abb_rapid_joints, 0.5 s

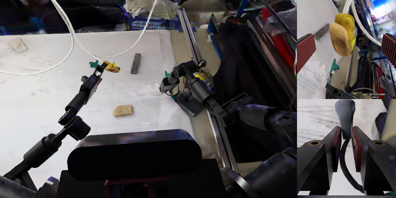R joints -46 85 92 -53 14 65 10, 718 -165 76, 43 9 -90, 20 -98 0, 14. L joints 65 95 -61 -110 35 65 -114, 603 173 393, 93 -24 -26, 13 -45 88, 85. Camera -126 -12 1054, 63 -4 -78, -7 -100 -1
T_ROB_R: MoveAbsJ [-46.3,84.7,91.8,-52.6,14.3,64.9,9.6], vmax, fine, tool0;
T_ROB_R: g_MoveTo 14.2;
T_ROB_L: MoveAbsJ [65.4,95.0,-60.7,-109.9,34.7,65.5,-114.2], vmax, fine, tool0;
T_ROB_L: g_MoveTo 85.0;

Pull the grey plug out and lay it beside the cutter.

T_ROB_R: MoveAbsJ [-43.7,86.3,92.7,-40.2,12.3,56.4,9.7], vmax, fine, tool0;
T_ROB_R: g_MoveTo 0.0;
T_ROB_L: MoveAbsJ [65.0,94.5,-59.9,-109.9,34.4,66.6,-114.9], vmax, fine, tool0;
T_ROB_L: g_MoveTo 85.5;
